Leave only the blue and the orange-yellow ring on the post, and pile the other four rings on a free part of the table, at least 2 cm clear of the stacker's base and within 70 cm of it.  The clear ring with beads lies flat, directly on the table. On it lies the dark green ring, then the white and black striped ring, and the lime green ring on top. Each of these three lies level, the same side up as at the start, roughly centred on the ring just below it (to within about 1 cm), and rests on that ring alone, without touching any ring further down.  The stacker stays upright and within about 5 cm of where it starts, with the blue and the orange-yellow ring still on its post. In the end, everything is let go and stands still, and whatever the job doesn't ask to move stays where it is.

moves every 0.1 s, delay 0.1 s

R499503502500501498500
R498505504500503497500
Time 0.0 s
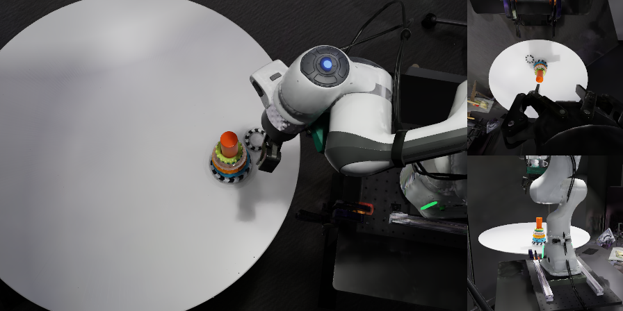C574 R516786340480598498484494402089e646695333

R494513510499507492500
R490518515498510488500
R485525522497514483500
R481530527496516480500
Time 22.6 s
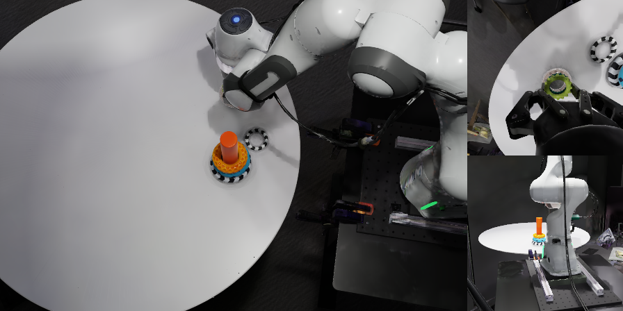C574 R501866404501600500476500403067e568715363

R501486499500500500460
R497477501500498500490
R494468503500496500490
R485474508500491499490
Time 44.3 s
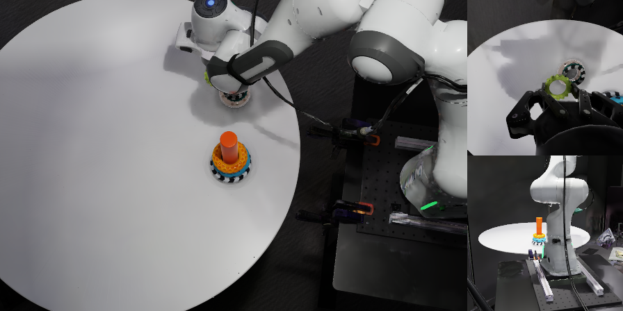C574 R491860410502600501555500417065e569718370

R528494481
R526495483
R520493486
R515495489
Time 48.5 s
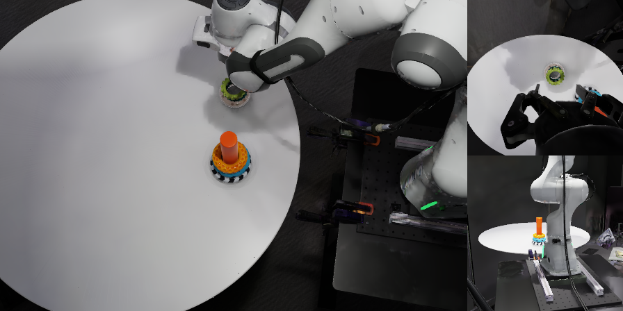C574 R500843404500600501555501416089e582704362

R502502498
R501501499
hold
hold
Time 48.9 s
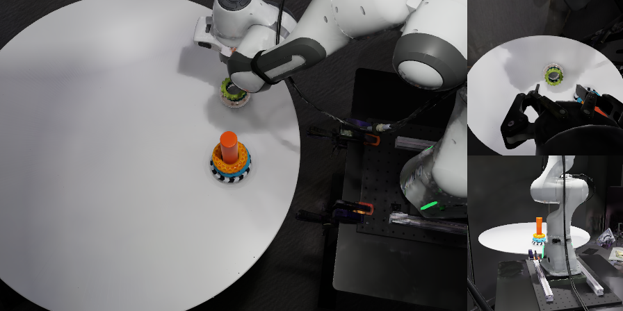C574 R501843404500600500555500416089e583704362

hold
hold
hold
R498500501
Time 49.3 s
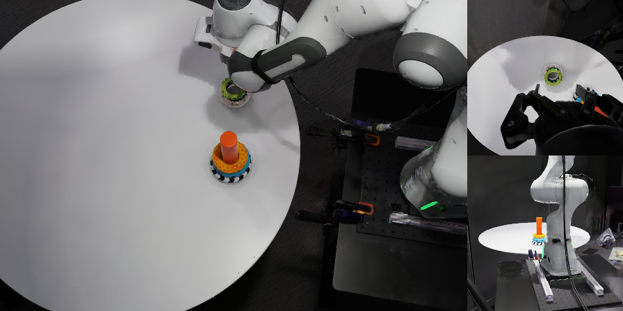C574 R501843404501600500555499416089e583704362

R498500501
R498500501
R498500501
hold
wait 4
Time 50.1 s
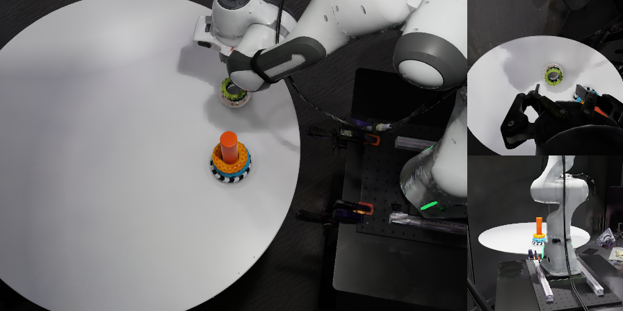C574 R501843404501600500555499416089e583704362

hold
hold
hold
hold
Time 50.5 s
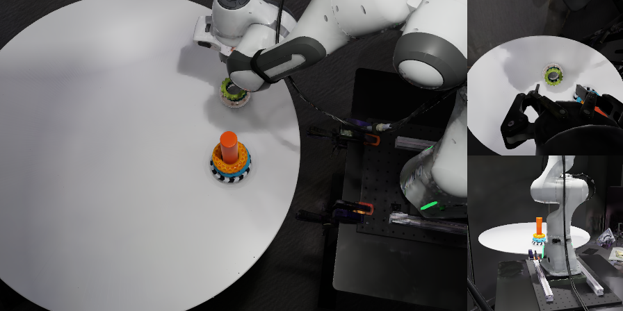C574 R501843404501600500555499416089e583704362

done
